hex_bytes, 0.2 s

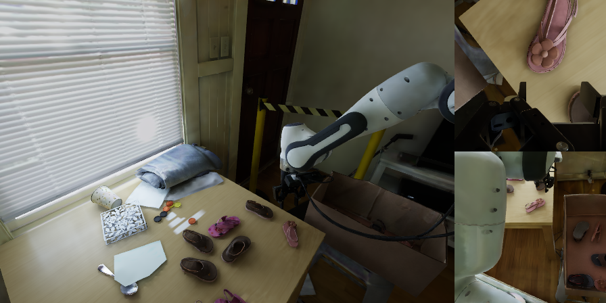R 276 659 667, 7 98 -20, -97 2 -23, 62. Camera 754, 2 52 85, 100 -3 0

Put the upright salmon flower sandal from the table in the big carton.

81B7D77FE7D784D8624CA
